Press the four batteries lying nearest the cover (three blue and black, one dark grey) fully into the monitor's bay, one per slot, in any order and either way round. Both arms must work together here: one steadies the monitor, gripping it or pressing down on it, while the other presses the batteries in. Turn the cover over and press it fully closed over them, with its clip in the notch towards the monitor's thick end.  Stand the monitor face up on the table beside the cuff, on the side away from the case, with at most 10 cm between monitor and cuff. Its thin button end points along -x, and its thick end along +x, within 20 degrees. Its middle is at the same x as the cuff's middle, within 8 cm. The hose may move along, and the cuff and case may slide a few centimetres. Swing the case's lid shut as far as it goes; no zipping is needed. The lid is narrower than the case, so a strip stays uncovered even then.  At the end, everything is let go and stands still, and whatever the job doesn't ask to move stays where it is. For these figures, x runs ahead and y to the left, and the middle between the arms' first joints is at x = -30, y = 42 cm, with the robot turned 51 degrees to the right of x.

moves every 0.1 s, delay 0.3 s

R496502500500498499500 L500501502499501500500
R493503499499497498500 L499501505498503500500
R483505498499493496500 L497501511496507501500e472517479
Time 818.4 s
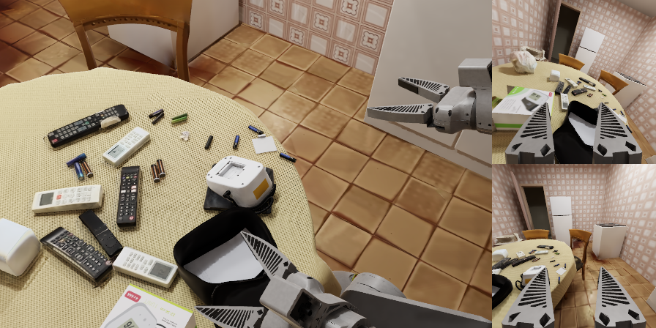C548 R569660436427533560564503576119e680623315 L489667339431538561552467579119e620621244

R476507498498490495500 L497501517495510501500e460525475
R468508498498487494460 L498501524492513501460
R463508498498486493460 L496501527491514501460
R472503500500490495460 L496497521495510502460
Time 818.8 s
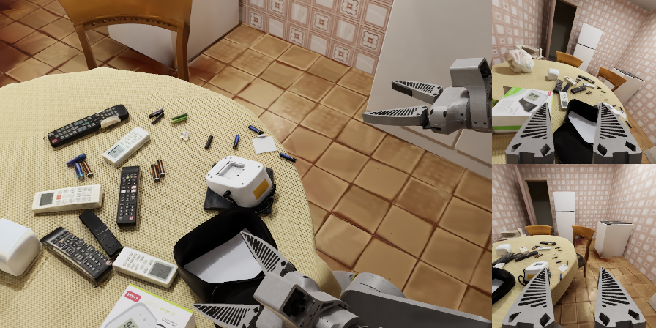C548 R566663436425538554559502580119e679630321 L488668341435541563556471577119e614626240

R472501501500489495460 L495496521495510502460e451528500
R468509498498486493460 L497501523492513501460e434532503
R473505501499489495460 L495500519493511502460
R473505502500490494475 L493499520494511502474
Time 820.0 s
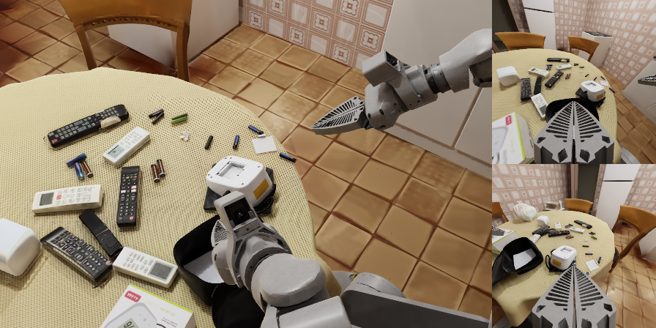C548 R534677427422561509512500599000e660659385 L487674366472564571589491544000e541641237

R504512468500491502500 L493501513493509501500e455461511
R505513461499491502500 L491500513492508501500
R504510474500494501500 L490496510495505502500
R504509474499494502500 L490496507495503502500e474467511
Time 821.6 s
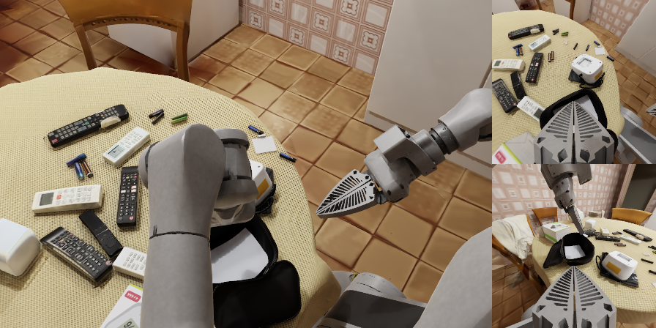C548 R533688379418550471467500594000e685646382 L487687376494592539599499517000e490604267

R496513482500496502500 L500510504496500499500
R494514490 L501514502e497493508
R493515490 L500517501e498493503
R493514491 L496512502
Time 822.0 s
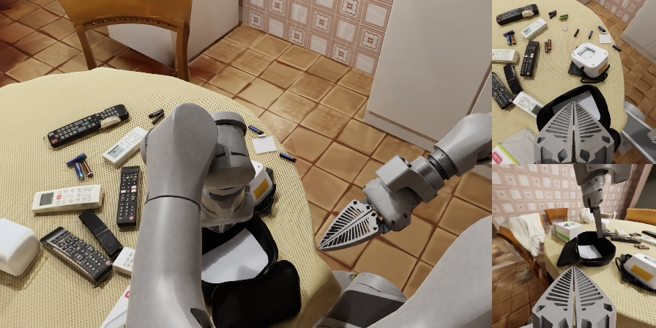C548 R533695366420547463458501591000e685646381 L486693376495596529598500518000e486599276

R494508496 L498509501
R495507497 L501510500
R495507497 L501510501e498492504
R495507497 L501510501e497488505
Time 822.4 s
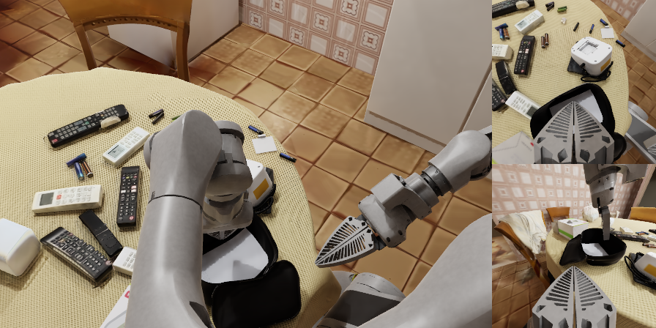C548 R532701361420547462457501590000e684647380 L486699376495596528598500518000e485598278

R495505498 L494500505
R496504499 L495500503
R497503500 L498503501
R497503499 L500505500e498492505
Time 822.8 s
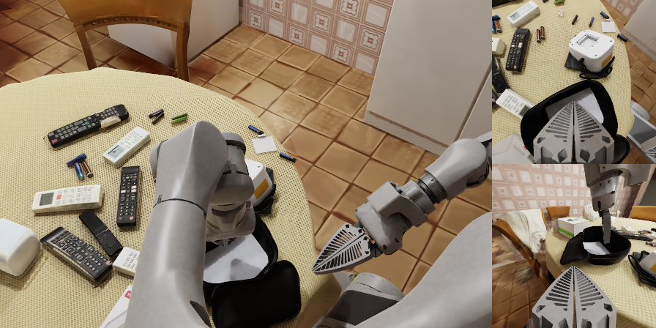C548 R531704359420547462457500590000e682648379 L488703375496596527598499518000e485597278

R497503498 L500506500e497490505
R497503499 L493498505
R497502500 L496499503
R498500501
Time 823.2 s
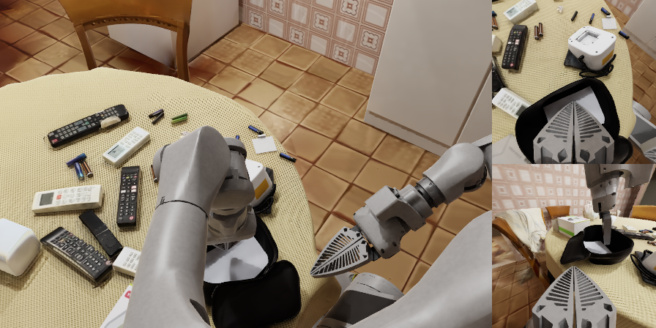C548 R530706358420547462457500590000e682649378 L488706375496596527598499518000e484596279

Le499496504
Le499496504
L496496503
L498499501
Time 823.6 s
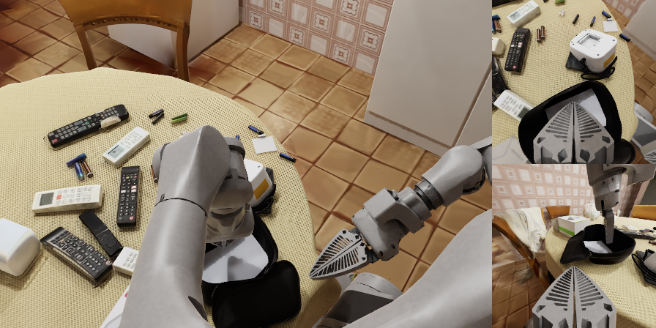C548 R529706358420547462457500590000e681650378 L487706375496596527598499518000e484594279

hold
hold
hold
hold
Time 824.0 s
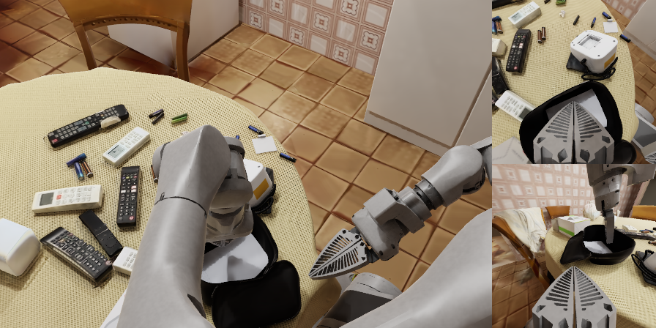C548 R529706358420547462457500590000e681650378 L487705376495596528598500518000e484593279

hold
R498505498 L500504500
R495509496 L501509500
R492513495 L503517500
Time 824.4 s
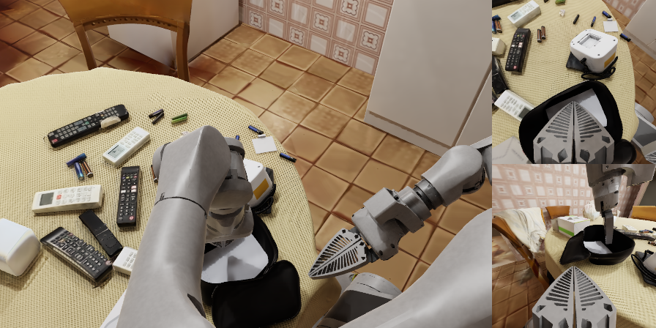C548 R529706358420547462457500590000e681650378 L487706376495596528598500518000e484593279

R490514495 L505522499e500506508
R489509495 L505519499e499503507
R488504496 L500509503
R489502496 L499505503
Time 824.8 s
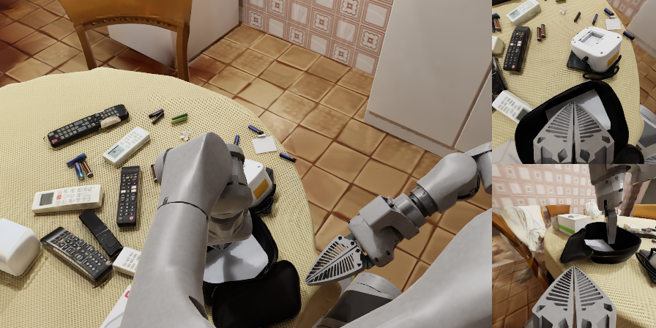C548 R527711356420547462457500590000e679651377 L487710376495596528598500518000e484595280

R490503496 L501505500
R491501495 L502505499
R492500495 L502504499
R497494494 L502503499
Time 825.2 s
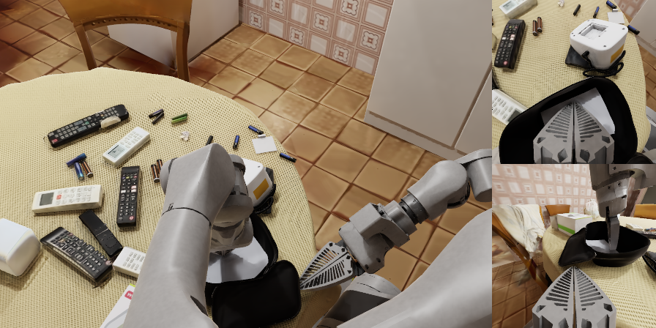C548 R523712354420547462457500590000e675654376 L487714376495596528598500518000e484595281

R501490494 L503502499e499496505
R503487493 L503502499e499495505
R504488492
R503487493 L502500500
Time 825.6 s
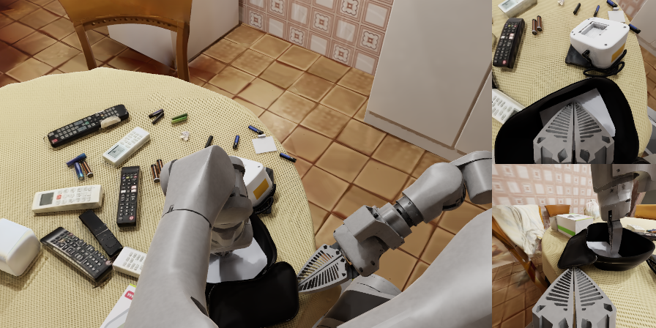C548 R520710352420547463457499590000e673655375 L486715376495596528598500518000e484595281

R502487494 L502501500
R500486494 L503501499
R499486494 L503501499
R497484495 L503501499
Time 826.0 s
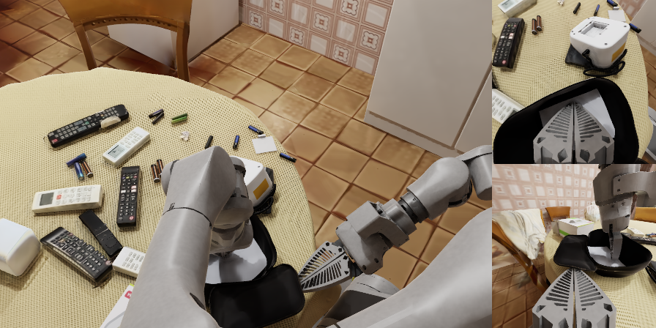C548 R520704350420547463457499591000e673655374 L486715376495596528598500518000e484594281

R495483497 L502501499
R495483497 L502501499e499496505
R495483496 L502501499e499496505
R493481498 L502487500
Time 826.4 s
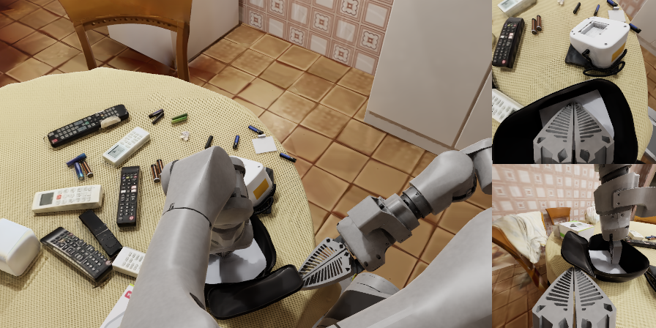C548 R519699349420547463458500591000e672655374 L487715376495596528598500518000e484594281

R491479501 L502474500
R492482505 L495464503
R494486507 L494461504
R494489510 L494461504
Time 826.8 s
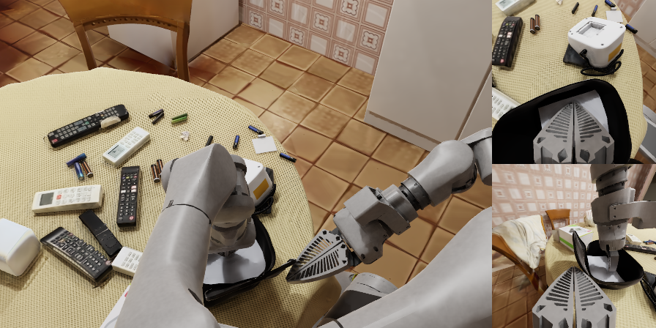C548 R517692349420547463458499591000e669657375 L488712376496596527598499518000e483591282

R496492505 L494473504
R496494508 L493473506
R495495512 L494467508
R494496515 L492461511502500502500
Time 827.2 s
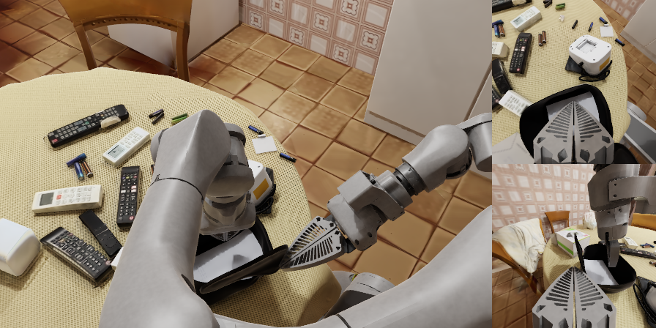C548 R514687352420547463458499591000e664659377 L488699376496596527598499518000e483585281

R493499517 L489466520509500503500
R491501521 L487473528515500504500
R493500514 L491487516511500503500
R492502513 L493491516511500502500
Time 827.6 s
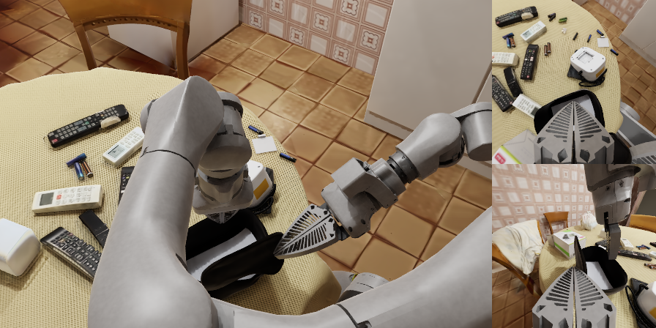C548 R511685358420547463458499591000e661660380 L486686380495595530598499518000e483580280

R490506516 L489486526516500503500e506503478
R492505513 L493490517511499502500
R492507512 L494492512508499501500
R490512514 L492491516510500502500
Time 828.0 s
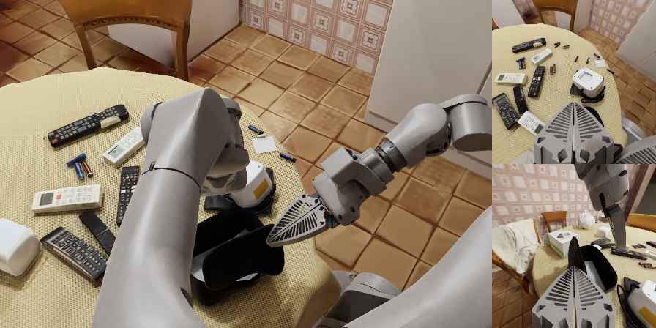C548 R508687365420547463458500591000e657660383 L482679390491587548599500517000e485580272

R489515515 L494494510507500502500
R490516512 L498499501
R494502505
R497487501 L498499501
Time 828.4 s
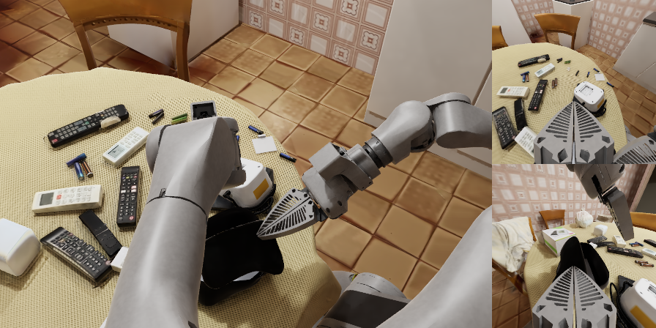C548 R504691371420547463458499591000e654661386 L480675397489579560598500518000e487581267

R505479509501501497500 L498499501
R512478518502504494500 L498499501
R517484524502507491500e489501506
R519490527503508489500e485501508
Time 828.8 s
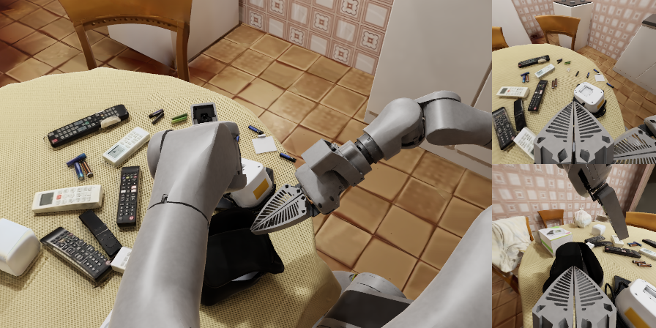C548 R502691375420548464458499591000e651661388 L480675397489579560598500518000e487581266

R517492524503507490500
R515491524503507491500
R514492523502506492500
R511493520502505494500
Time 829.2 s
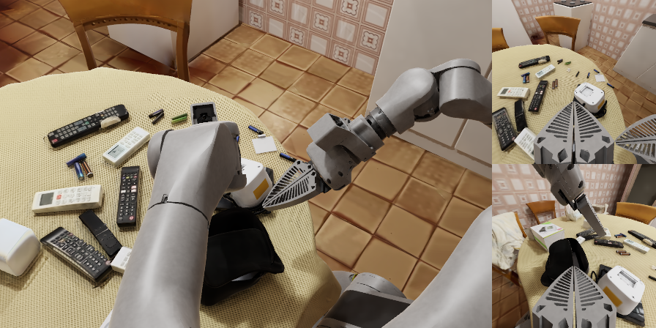C548 R509685385424559473467501594000e647661392 L480675397489579561598500518000e487581266

R511496516502505494500
R510498517503505493500e499468560
R511498521504505493500e497470553
R511497521504505494500e497474542
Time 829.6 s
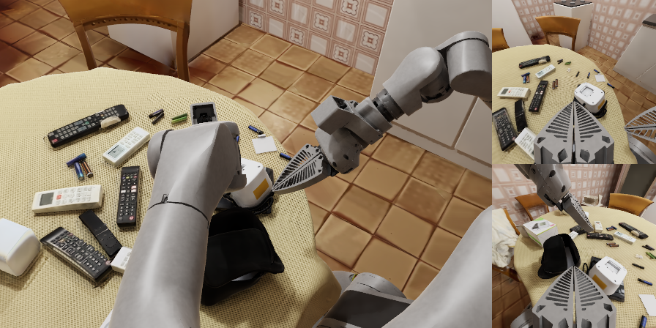C548 R513683391427565479473502596000e643658400 L479675397489579561598500518000e487581266

R509496520503504495500e498480530
R505497515502502497500
R504499507501501498500
R505501504
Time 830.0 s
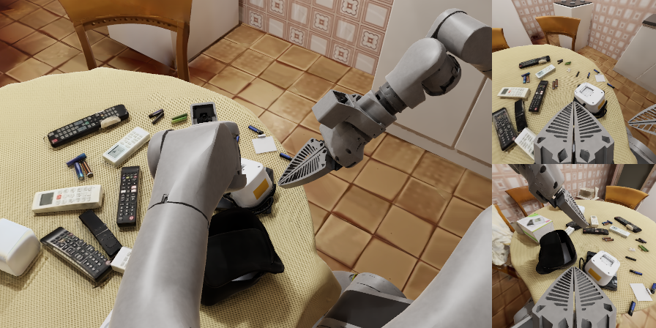C548 R516682396431571484479501598000e642650415 L479675397489579561598500518000e487581266

R505500505501501498500e502490512 Le500506500
R505500505501501497500e501487515 Le500506499
R502499506 L503508496
R501499503
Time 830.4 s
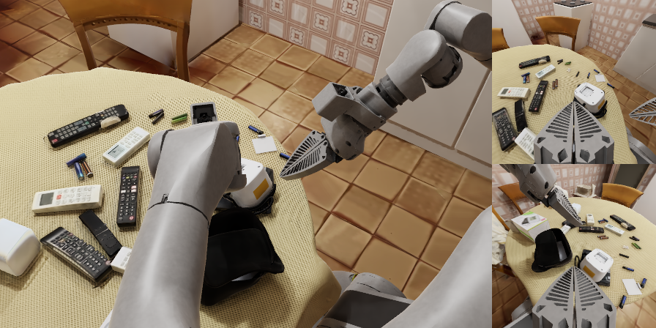C548 R517681399433573487481500598000e641647419 L479674397489578561598501518000e487582266

R502501498e504496504 L497496501
R502501498e504496504 L498497501
hold
R501500498
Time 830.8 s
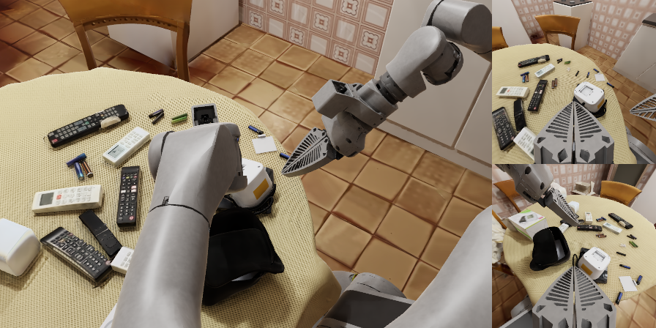C548 R518681401434574488482499598000e641644422 L480675397489579561598500518000e487583266

R501500498
hold
hold
hold
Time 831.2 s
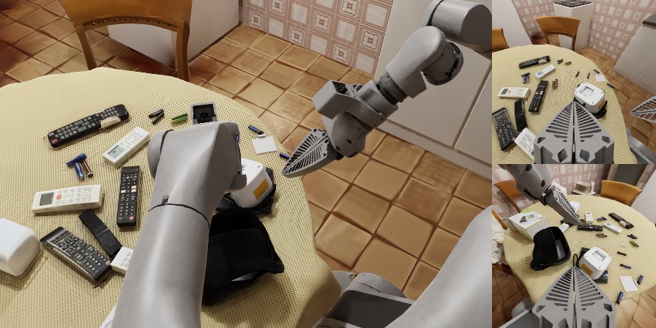C548 R518681400434574488481499598000e642644423 L479675397489579561598500518000e487583266

R502504504500503499500 L502501501500498500500
R503507508499505498500 L504503503499496499500
R504513516498509495521e501494506 L512507507499493498500
R506517524498513493521e500490510 L514510510499490498500
R504515536500516493515 L521514513498487498540
R504517535499516493500 L525516516497484498540
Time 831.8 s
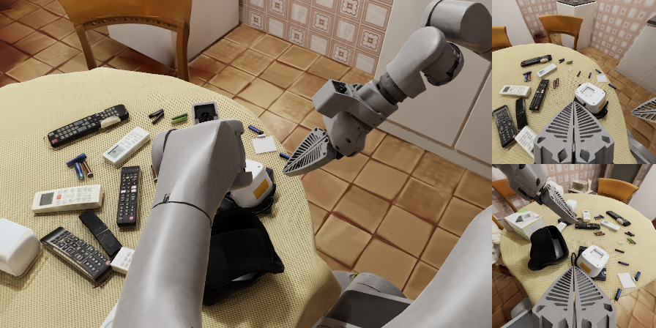C548 R519683402436576490486501599003e641644423 L479676397486579559597501523000e486584268

R501510520499510496500e501488511 L520510512499491498540
R501510519499510496500e501486513 L521510512499491497540
R503512531500514494500 L520516512497485497540
R501508524500510496500 L520512511498490498540
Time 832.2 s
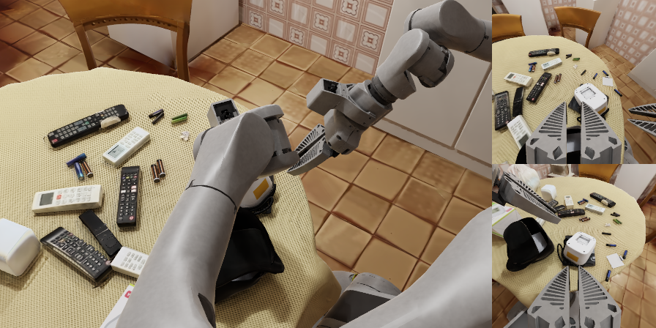C548 R522691413443582501506503600020e640641425 L485681402476581553591500541040e484589279

R501509520499510496500e499483514 L504494520501486502540e504431566
R504515525498514494500e500465527 L506491528502482502526
R499502530501511497500 L502486527503489503510
R495496534502511499500 L506490524502492502500e523469551
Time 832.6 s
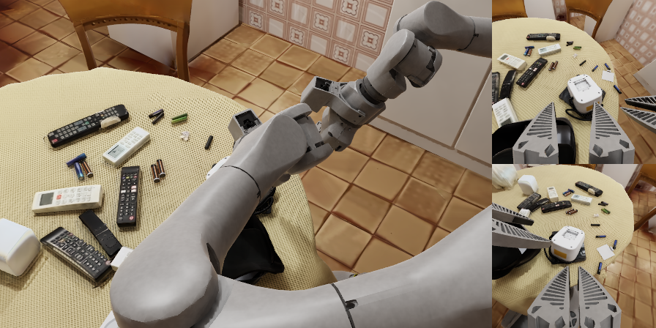C548 R524697420451587507520504598020e639637429 L494692402473586544584499555099e483584295

R502510525500512496500 L512507512498488499500e528477553
R499505528500511496500e491470517 L511501516499490501500
R494496528501510498500 L510502511500493501500
R494497523501508499500 L508505506499494500500
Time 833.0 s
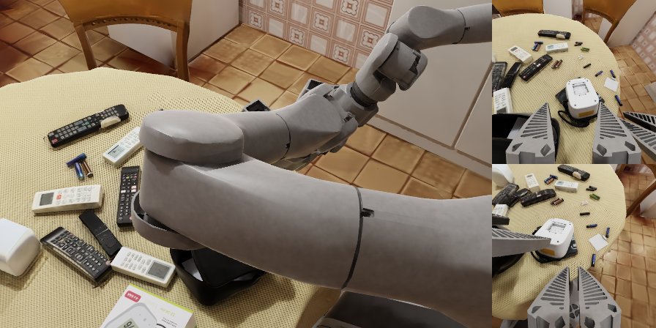C548 R527703427460591512534503594020e639627436 L497692408465586537572499570116e489568319

R496499518501507499500 L506506502499495499500e516493520
R498502512500506499500 L504504502499496500500
R495498511500504500500 L502500505500497501500
R498501507500503499500 L503501502
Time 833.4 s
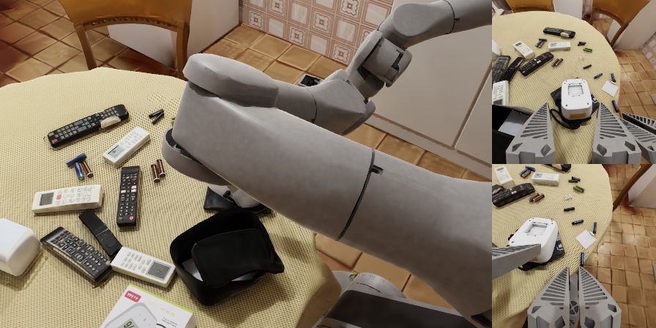C548 R529706435466593516546501589020e635619441 L501694412461586533564500577116e497565331

R500503504500503499500e495490504 L503503499499497499500e515488512
R496499506 L502503499499497499500e517485513
R495498507500503500500 L499496506
R498502505500503499500 L500499503500498500500
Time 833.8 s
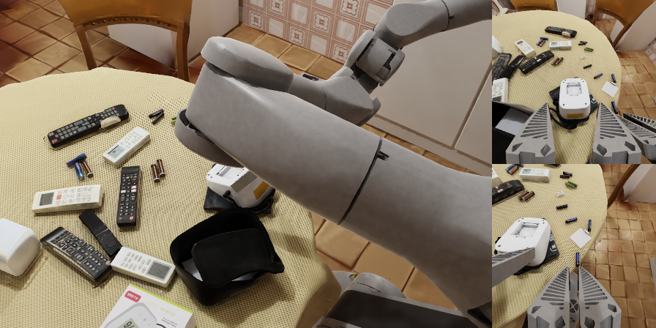C548 R529708438470594518551500586020e634616442 L502695413460586530561500579116e501564336

R499502504e495489504 L500501501
R498500503e497489504 L501501499e507496505
R493493504 L500501498e506495504
R496497501 L499498500
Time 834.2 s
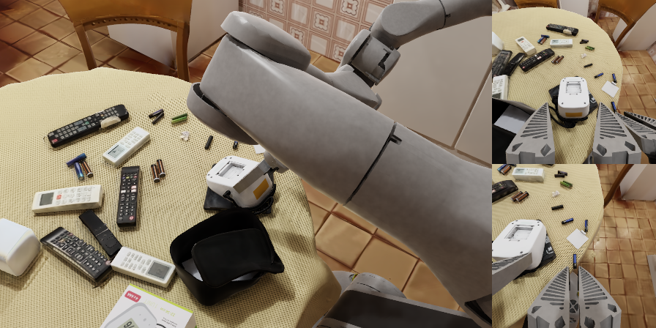C548 R530709440472594518553499585020e632614443 L503695414460587530559500580116e505561339

hold
hold
hold
hold
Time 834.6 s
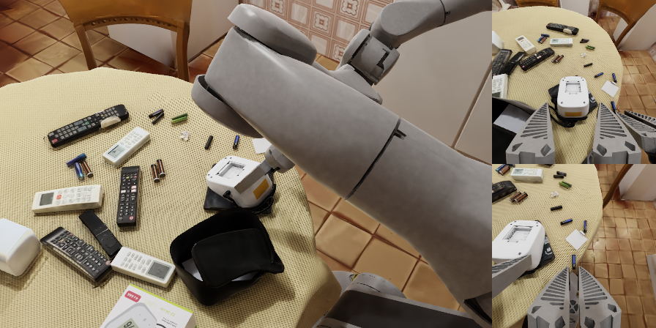C548 R529708441471594519554499584020e632612444 L503695414460587529559500581116e506560340

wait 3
R496505503 L499503501
R492509506 L497506502
R491511508500499500500 L496510503
R494513506500498499500e490495502 L497513503
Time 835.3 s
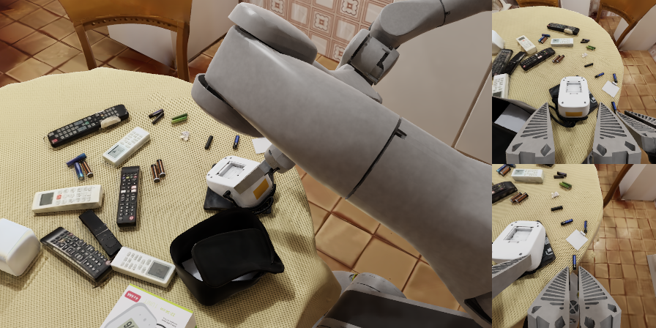C548 R528708441471594519554500584020e631612444 L503695414460587529559500581116e506560340

R496512505e491493502 L497512503
R490499508 L498508502
R494500505 L499507502
R499503503 L499507503
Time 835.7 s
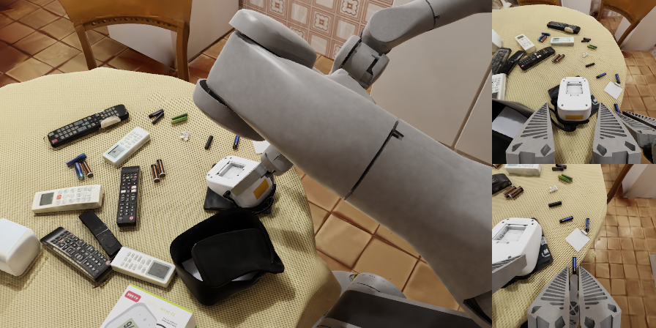C548 R526714443472594517553500585020e628612444 L501699415459587529558500581116e506562341

R499503502 L499507503
R500504501e498491503 L499506502
R501505501e497490503 L499506502
R495497504 L499505502
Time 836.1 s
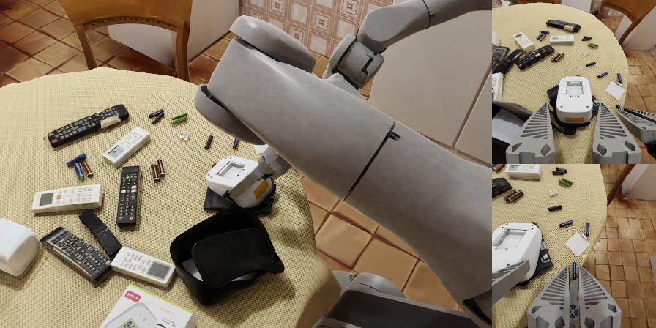C548 R524714444471594518553500585020e626611444 L500701416459587529558500581116e506564342

R500500500 L500500500
R500500500 L500500500
hold
hold
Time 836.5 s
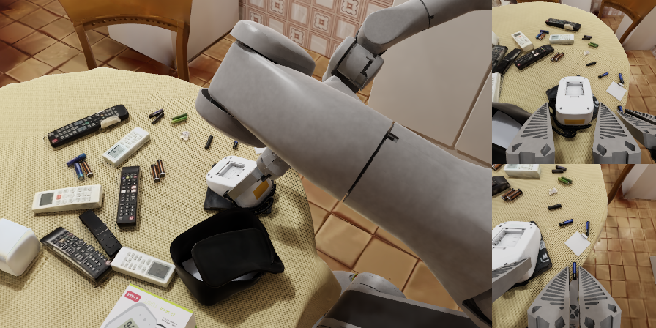C548 R524715444471594518553500585020e626610444 L500703416460587529558500581116e506565342

hold
hold
hold
hold
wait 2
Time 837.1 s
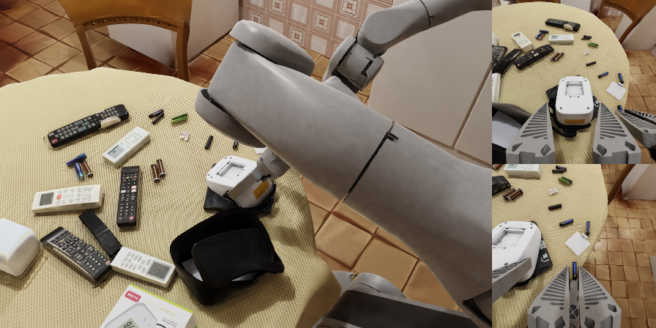C548 R524715444471594518553500585020e626610445 L500703416460587529559500581116e506565342

R500500501
R500499501
R500499502
R500499502
R500499502e498491503
Re498491503
R495494502
R497497500
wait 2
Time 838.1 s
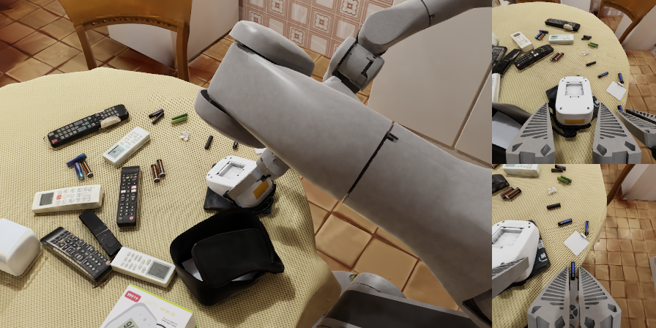C548 R524715445471594519553499585020e626609445 L499703416460587529559500581116e506566342

hold
hold
hold
hold
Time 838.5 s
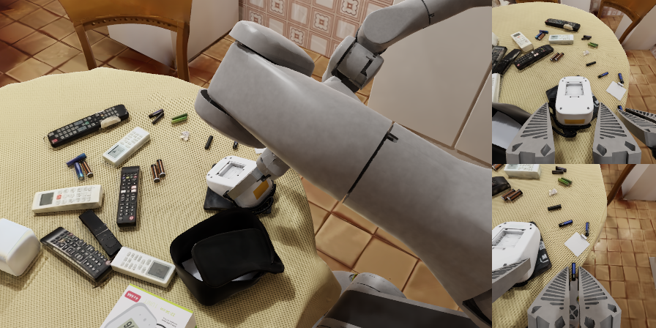C548 R524714445471594518553500585020e626608445 L499703416460587529559500581116e506566342

R501501500499500500487 L500501500
R500501500499500500487 L500502501500499500500
L500503501
R502501500 L501503501
R502496499e498489503 L501501501500499501460
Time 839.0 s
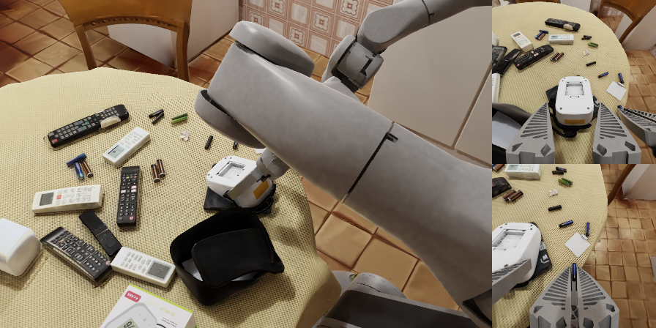C548 R523714445471594518553501585008e625608445 L499703416460587529558500581116e506566342

R502491499e498485504 L501500500500499501460
R496481498500496500500 L501500500500500500460
R490474498501492501500 L500500500500500500460
R487475495500486500500 L500500500500500500460
